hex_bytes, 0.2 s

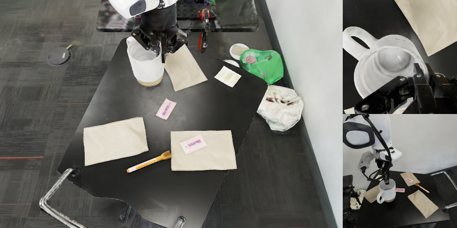R -30 435 387, 0 100 0, 98 0 -18, 9. Camera 557, -1 89 46, 100 1 0

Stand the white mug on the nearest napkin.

80580380A7FF7F87FFFFD
